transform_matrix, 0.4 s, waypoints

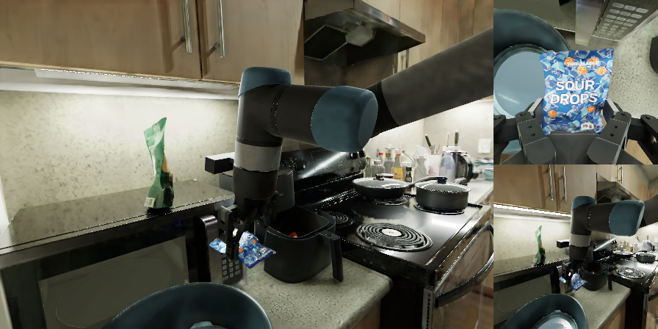R 515 230 240, 20 3 -98, 21 -98 1, 68. Camera 171 466 450, 81 -57 -14, -58 -81 -5
matrix: 0.957 0.211 0.200 0.515 0.209 -0.977 0.032 0.230 0.202 0.011 -0.979 0.240; gripper: 0.068

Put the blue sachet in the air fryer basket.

matrix: 0.964 0.050 0.262 0.499 0.048 -0.999 0.012 0.170 0.262 0.001 -0.965 0.279; gripper: 0.028
